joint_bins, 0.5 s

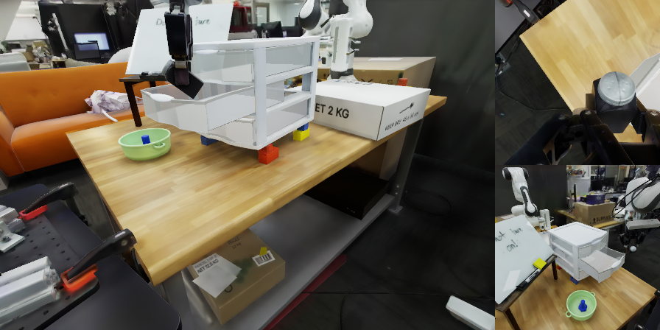R joints 10 -14 -25 -146 -7 125 36, 386 -102 258, -13 2 -99, 71 70 -8, 34. Camera 89 -474 315, 69 55 -46, 60 -80 -5

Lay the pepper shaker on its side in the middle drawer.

131 135 147 118 103 180 153 0
